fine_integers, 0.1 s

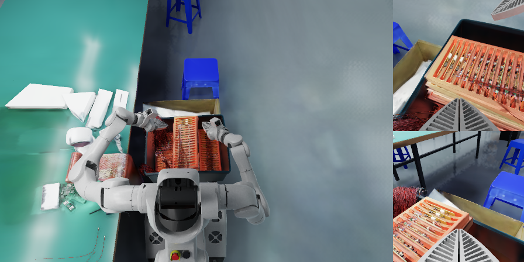R 535 -117 -25, 68 45 -57, 55 -83 0, 0. L 533 121 -41, 26 -60 -76, -92 -40 1, 0. Camera -178 -40 1203, 48 -2 -88, -2 -100 2
53536,-11651,-2485,-24642,-7421,-12850,0,53309,12086,-4140,22029,-14323,8126,0

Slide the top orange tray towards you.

54787,-10049,-4874,-24482,-7726,-12713,0,55965,10277,-5618,21500,-15060,7961,0
